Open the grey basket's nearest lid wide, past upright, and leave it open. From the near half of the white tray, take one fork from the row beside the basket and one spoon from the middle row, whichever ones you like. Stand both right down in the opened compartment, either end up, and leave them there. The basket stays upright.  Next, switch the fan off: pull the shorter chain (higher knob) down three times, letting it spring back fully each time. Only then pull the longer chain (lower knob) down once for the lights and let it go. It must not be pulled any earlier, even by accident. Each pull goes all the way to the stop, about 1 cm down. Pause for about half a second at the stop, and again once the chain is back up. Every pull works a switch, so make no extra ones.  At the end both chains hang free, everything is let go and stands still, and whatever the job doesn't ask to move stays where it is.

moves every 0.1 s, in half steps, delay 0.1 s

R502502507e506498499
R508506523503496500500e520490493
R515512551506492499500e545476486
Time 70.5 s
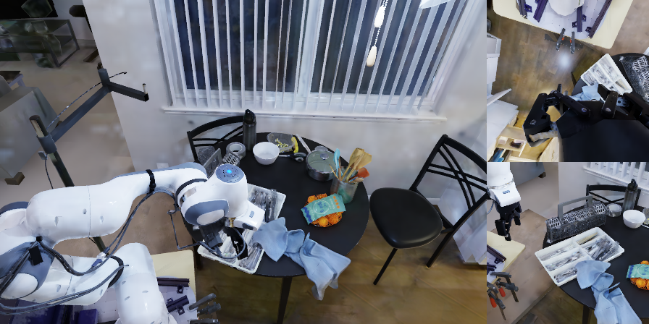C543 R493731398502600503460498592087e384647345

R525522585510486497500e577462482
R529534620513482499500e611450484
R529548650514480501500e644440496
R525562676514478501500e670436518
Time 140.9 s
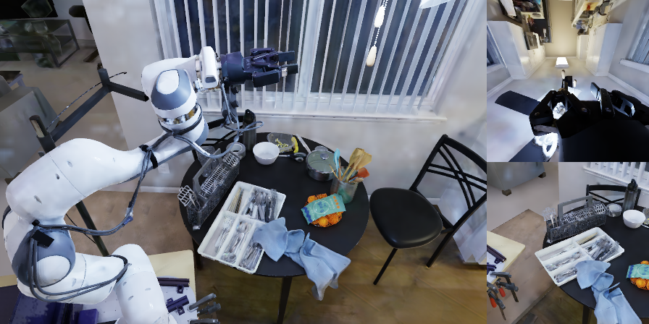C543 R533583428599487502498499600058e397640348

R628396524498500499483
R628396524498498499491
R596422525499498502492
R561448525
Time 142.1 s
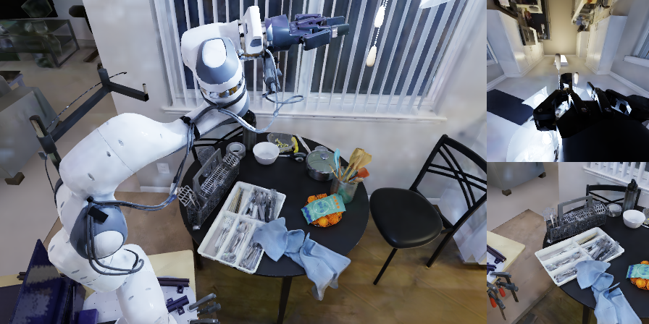C543 R555565431599486503497500600040e419634359

R501502496
R499502494
R498502493
R498502496
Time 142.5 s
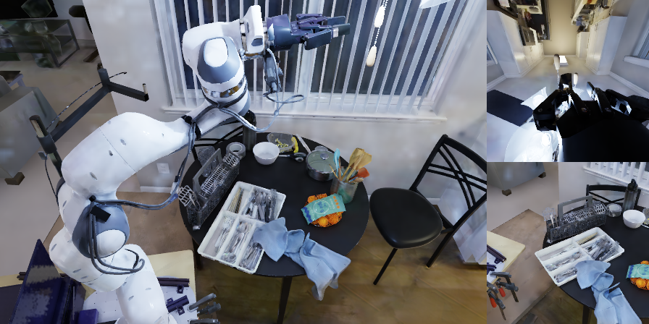C543 R555565432599486502498500600040e420634359

R498502496
R497500498
R497500498
hold
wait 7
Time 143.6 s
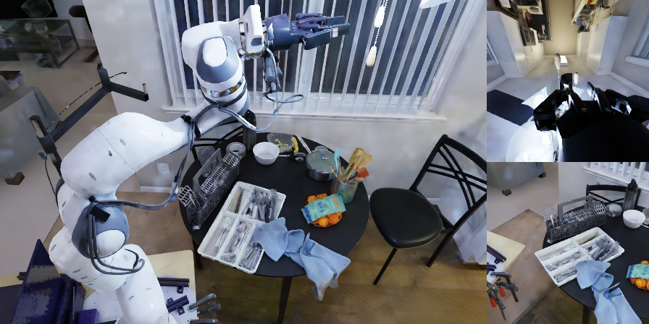C543 R555565431599486502498500600040e420634359

R520500500
R540496502
R559492504
R573484511
R576480518
R571476522500494497500
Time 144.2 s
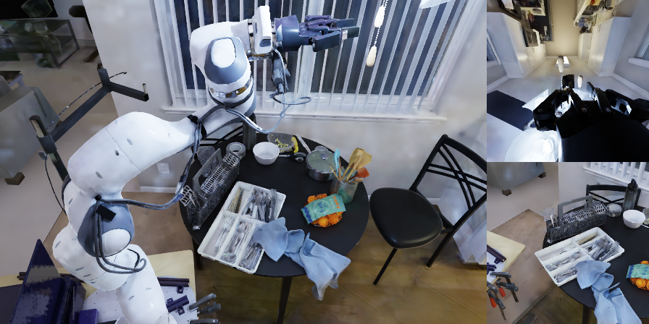C543 R561565429599488500500500600040e423634360

R562476523501494496500
R545478520501494496500
R537478520501494496500
R531480518502494497500
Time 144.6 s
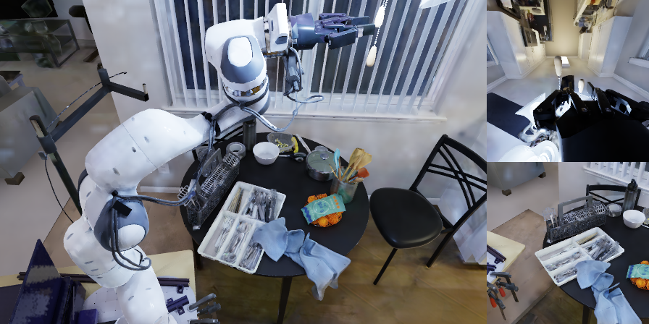C543 R568564430599488500500500600040e430634364

R531480515
R531482515
R534482515
R534484515
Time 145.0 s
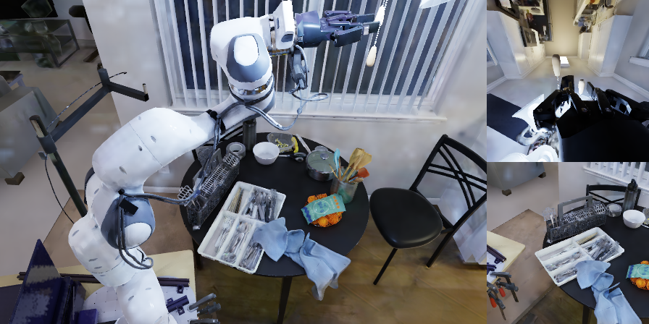C543 R571563430599488500500500600040e433634365

R529484514
R522486514
R518486513
R513486512
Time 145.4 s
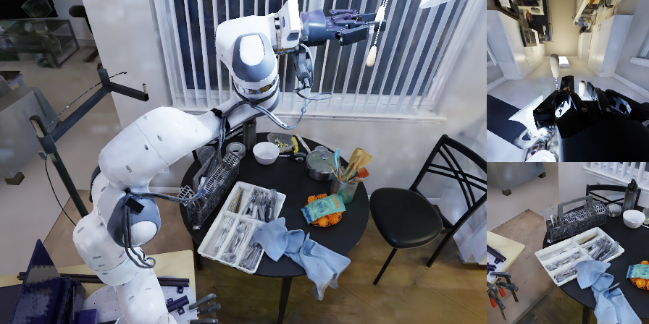C543 R573563431599488500499500600040e435635366

R512488511
R512490511
R510492510
R510494507
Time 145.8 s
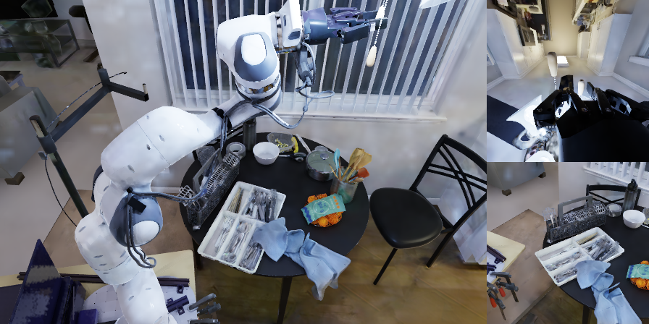C543 R574561432599487502498499600040e436635367

R505496504
hold
hold
hold
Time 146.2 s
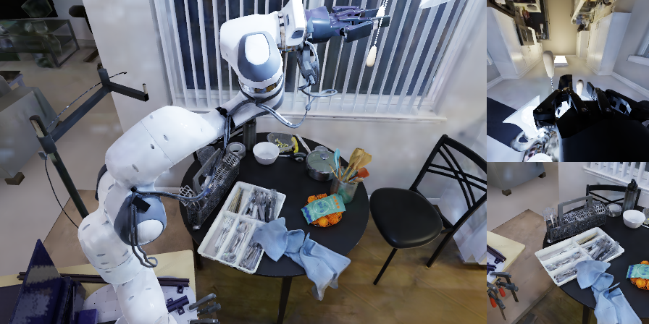C543 R575561433599486503497499600040e438635368

hold
hold
R500502497
R500502497
R500502497
R500502497
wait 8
R497502500499500502460
R497502500499500502460
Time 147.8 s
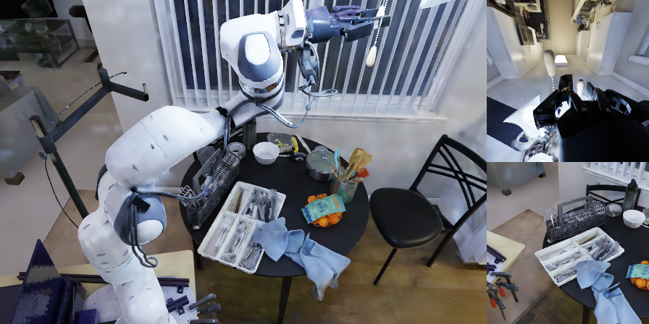C543 R575561432599486502497499600039e438635368

R497502500500500500462
R497502500500500500471
R497502500500502500480
R497502500500502500485
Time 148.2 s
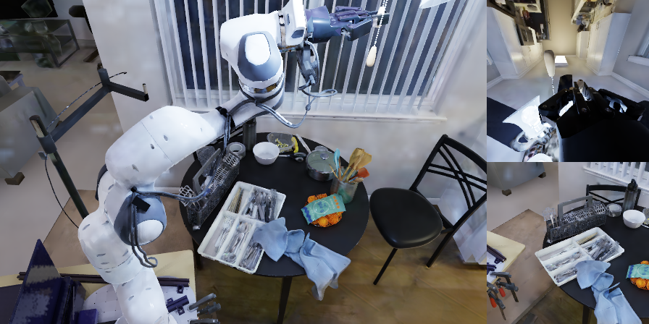C543 R575561432599486503497500600016e438635368

R497502500500502500485
R497502500500502500485
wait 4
R500516497
R501532498
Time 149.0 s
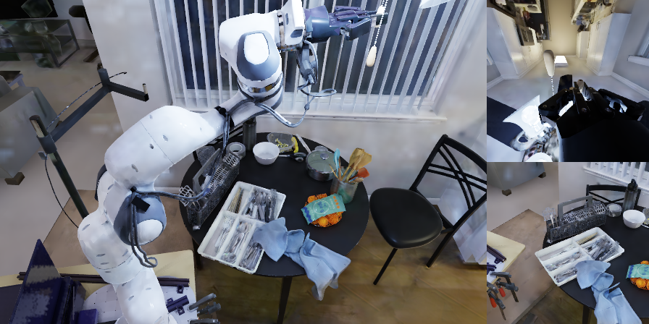C543 R575561433599487502498500600016e438635368

R501544498
R504552501
R506554499
R507544500
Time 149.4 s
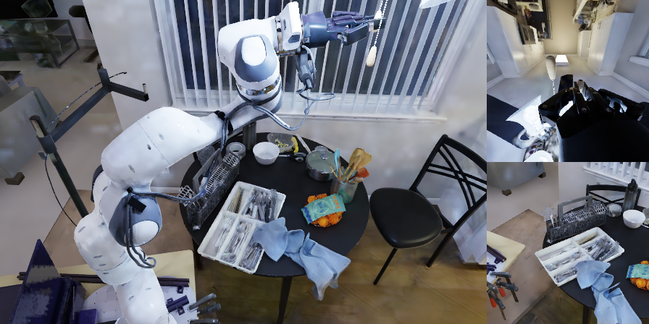C543 R574563432599485501499500600016e436635367

R509546501
R512552504502496504490
R516558505501496506490
R518564506502496507490
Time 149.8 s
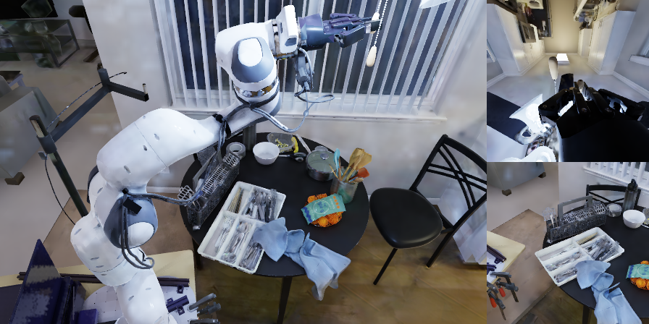C543 R572564431599483501500501600016e434634365

R520570507501496508490
R523570509503496510490
R526570509503496510490
R527570510502496511490
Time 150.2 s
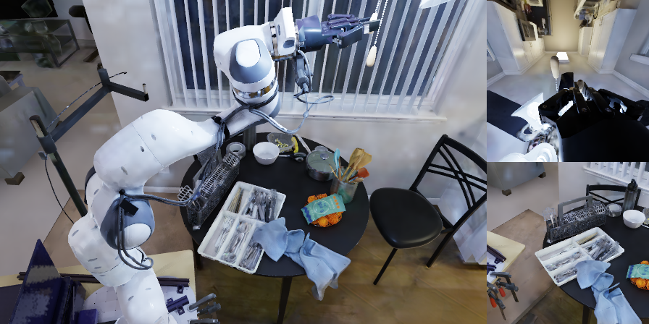C543 R571564431598482501500501600016e432634365

R529570511502496511490
R529570511502496511490
R529570511502496511490
R529570511502496511490
R529570511503496512490
R529570511503496512490
R529550511503496512490
R529530511503496512490
R529512511503496512490
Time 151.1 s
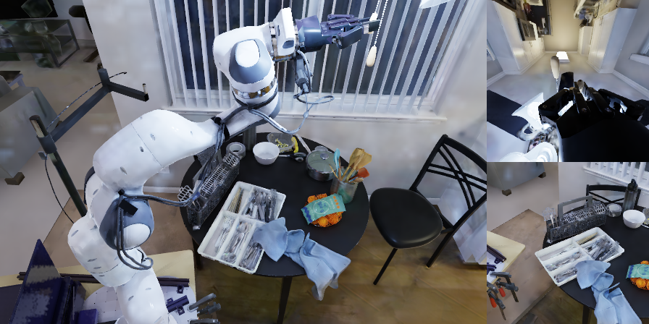C543 R571564431598481501499501600016e432634365

R529496511502496511490
R529488511503496510490
R532480511502498507490
R532488511502498507490
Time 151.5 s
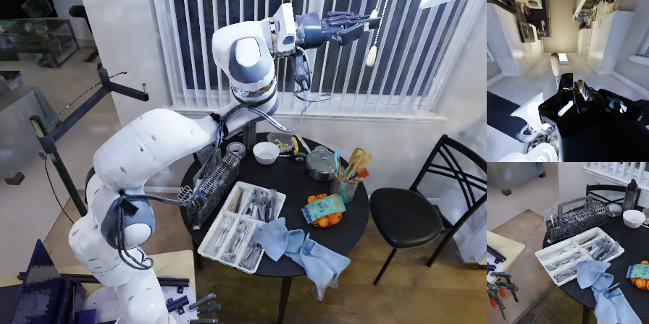C543 R571562431599484502498501600016e433634365

R531496512502498507490
R529502511502498507490
R527502510
R526502509
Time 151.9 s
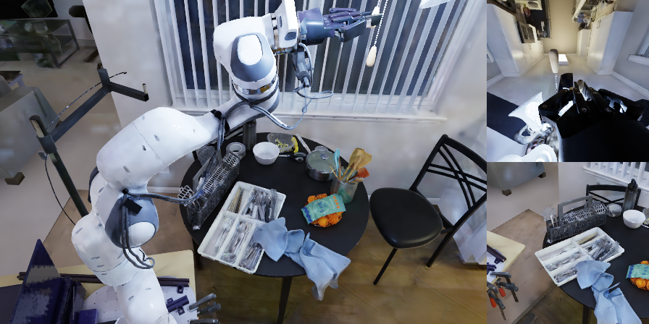C543 R572561431599485502498501600016e435635366

R526502509
R521500508
R517500507
R509500504
